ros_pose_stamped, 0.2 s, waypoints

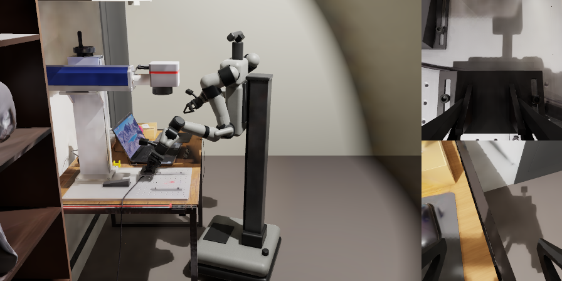R 438 -271 142, 78 0 -63, 0 -100 0, 89. L 324 498 76, 54 20 -82, 33 -95 -2, 52. Base. Camera -524 2032 838, 31 -89 -34, -94 -33 0
right_pose: {position: {x: 0.4384, y: -0.2710, z: 0.1419}, orientation: {x: -0.902, y: 0.000, z: -0.432, w: 0.000}}
right_gripper: {position: 0.0891}
left_pose: {position: {x: 0.3237, y: 0.4977, z: 0.0759}, orientation: {x: -0.941, y: -0.155, z: -0.295, w: 0.057}}
left_gripper: {position: 0.0522}
base: {forward: 0.0000, left: 0.0000, turn_left: 0.000}

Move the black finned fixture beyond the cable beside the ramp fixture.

right_pose: {position: {x: 0.4384, y: -0.2710, z: 0.1417}, orientation: {x: -0.902, y: 0.000, z: -0.431, w: 0.001}}
left_pose: {position: {x: 0.3525, y: 0.4980, z: 0.0755}, orientation: {x: -0.941, y: -0.155, z: -0.294, w: 0.056}}
left_gripper: {position: 0.0116}
